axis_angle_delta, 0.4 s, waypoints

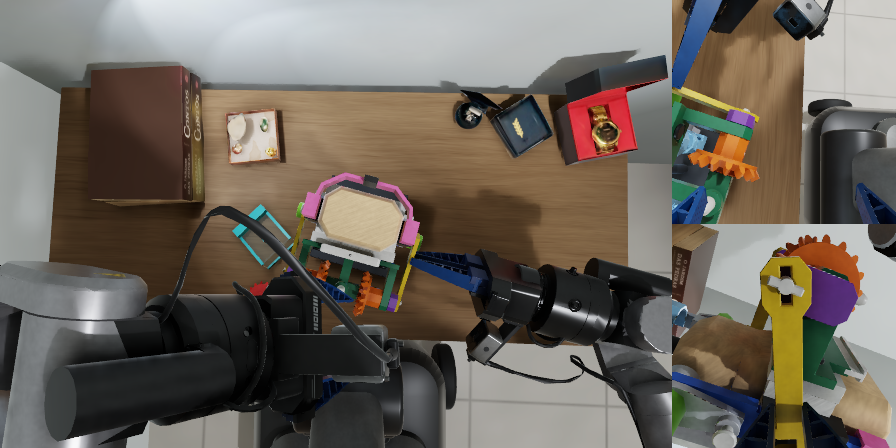R 285 -83 263, 26 96 1, -39 10 92, 13. L 201 13 353, -6 -58 -81, -99 -5 10, 74. Camera 292 5 858, 6 4 -100, 1 -100 -4

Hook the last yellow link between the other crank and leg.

right position: 0.2 0.0 -0.8; rotation: 0.26 0.97 -0.01 6.6; gripper: 0.0
left position: 0.0 0.0 0.0; gripper: 7.5
